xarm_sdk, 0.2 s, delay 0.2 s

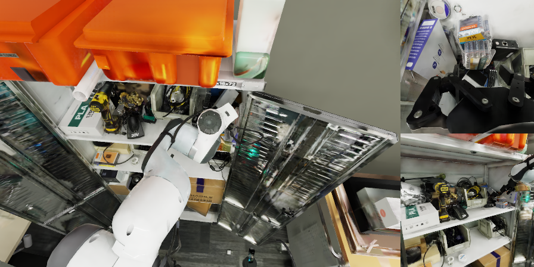R 747 -214 440, 64 -3 -76, 5 100 0, 78. Camera 153 -236 1122, 61 10 -79, 17 -99 0
arm.set_servo_cartesian([746.5, -214.4, 440.5, 179.9, 40.2, 177.3])
arm.set_gripper_position(753)

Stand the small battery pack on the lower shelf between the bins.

arm.set_servo_cartesian([753.3, -212.9, 432.6, 179.7, 40.4, 177.4])
arm.set_gripper_position(750)
